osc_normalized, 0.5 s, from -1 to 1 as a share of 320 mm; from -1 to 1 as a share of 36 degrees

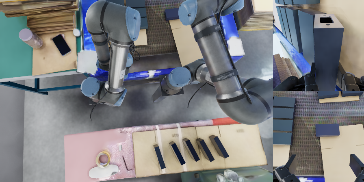R 381 -326 553, 48 -1 -88, 0 -100 1, 87. L 387 101 189, 82 21 -52, -55 6 -84, 35. Camera -200 16 1171, 17 -2 -98, -11 -99 0

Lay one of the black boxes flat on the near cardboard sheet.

[0.000, 0.000, 0.000, 0.000, 0.000, 0.000, -0.99, 0.006, 0.001, -0.015, -0.003, -0.006, 0.000, 1.00]
